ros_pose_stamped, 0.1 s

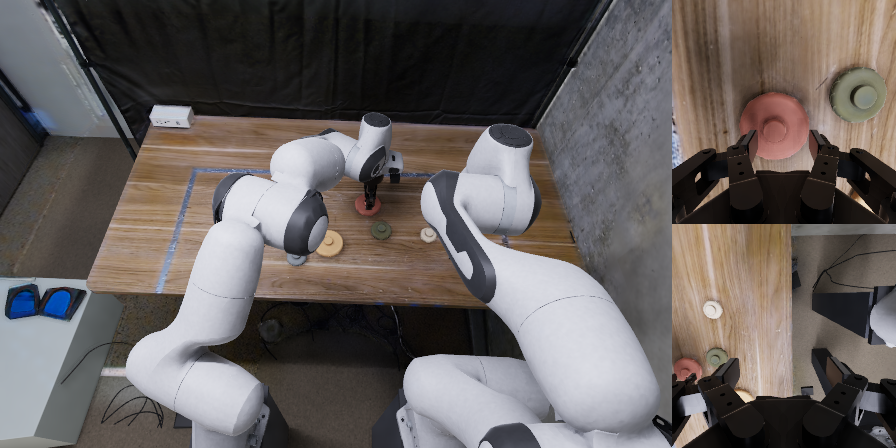R 327 -257 316, 0 3 -100, -100 3 0, 85. L 627 -99 56, -2 -2 -100, -100 -1 2, 51. Camera -157 15 1114, 54 -1 -84, 2 -100 2
right_pose: {position: {x: 0.3265, y: -0.2574, z: 0.3164}, orientation: {x: -0.696, y: 0.718, z: 0.011, w: 0.010}}
right_gripper: {position: 0.0849}
left_pose: {position: {x: 0.6272, y: -0.0994, z: 0.0555}, orientation: {x: 0.711, y: -0.703, z: 0.000, w: 0.016}}
left_gripper: {position: 0.0515}

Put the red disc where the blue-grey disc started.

left_pose: {position: {x: 0.6360, y: -0.1001, z: 0.0437}, orientation: {x: 0.714, y: -0.700, z: 0.000, w: 0.004}}
